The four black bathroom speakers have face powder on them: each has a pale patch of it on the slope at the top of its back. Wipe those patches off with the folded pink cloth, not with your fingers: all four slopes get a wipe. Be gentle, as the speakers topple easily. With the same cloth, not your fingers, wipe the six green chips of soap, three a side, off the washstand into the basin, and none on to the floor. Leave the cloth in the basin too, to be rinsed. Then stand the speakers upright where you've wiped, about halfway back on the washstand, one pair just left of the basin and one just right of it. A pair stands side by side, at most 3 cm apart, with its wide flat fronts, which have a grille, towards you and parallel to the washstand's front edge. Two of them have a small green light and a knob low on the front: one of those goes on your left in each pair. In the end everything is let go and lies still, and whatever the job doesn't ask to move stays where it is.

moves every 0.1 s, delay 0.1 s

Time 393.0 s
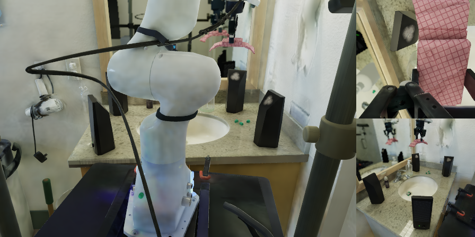C524 R561544556502600509475510404060e513475439

R502495496498505500490
R502496497498503500490
R503497497
R503499498
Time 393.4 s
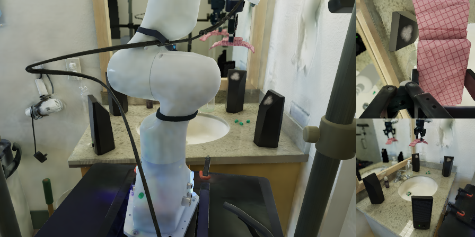C524 R561543556501600508472508404060e514475440

R503500499
R503501499
R503501499
hold
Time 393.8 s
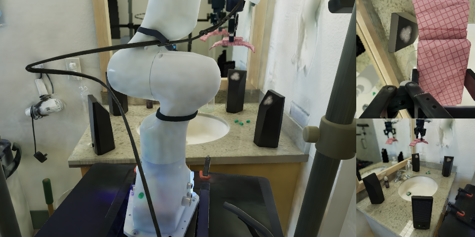C524 R561543555502600507471507404060e514476440

hold
hold
hold
hold
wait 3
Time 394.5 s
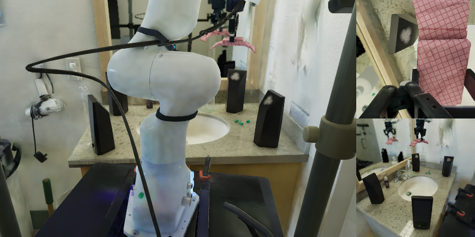C524 R562543555502600507471507404060e514476440

R503513502504502498490
R507527505508503497490
R510540507512505495490
R511548504514506495490
R510548500514507494490
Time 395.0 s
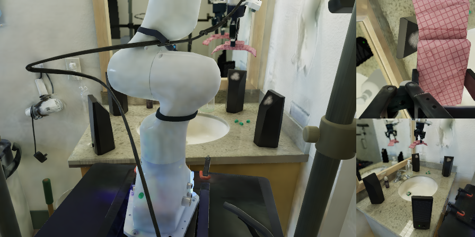C524 R565550559505599514470515406060e514476440

R509545496515507494490
R508542494515507494490
R508540492515507494490
R509539492514507494490
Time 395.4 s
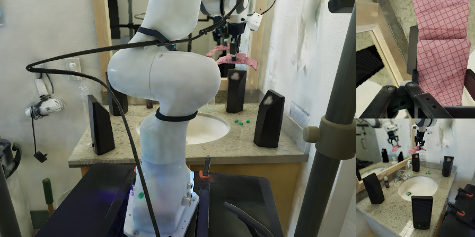C524 R568565563511596527466529411060e515476439

R510539492514507494490
R511536495512507495490
R512534498511506495490
R511528502507504496490
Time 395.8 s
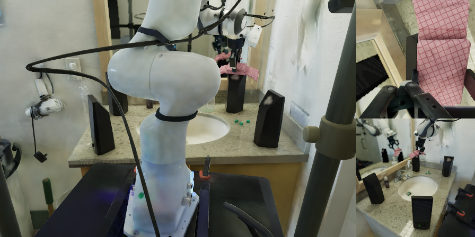C524 R570576564517591538463541417060e515476440

R511523505505503497490
R508518502503503498490
R506515498503502498490
R504514494503502498490
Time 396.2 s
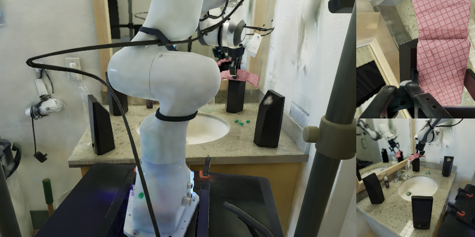C524 R572584565518590541462545419060e517479443

R502517491502502498490
R500520486502502498490
R499522484
R498520481
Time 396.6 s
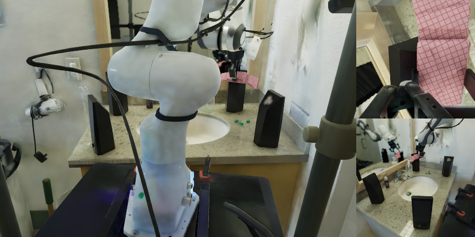C524 R571587565519589541462546419060e517480444

R497519479
R496506478
R495493477
R495477475501503499490
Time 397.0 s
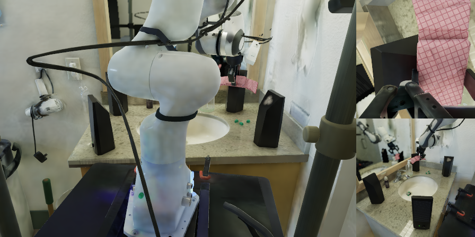C524 R570591562519589542462546420060e517479443

R494465472500504499490
R493463465500509500490
R492464459499514501490
R491471451498520503490
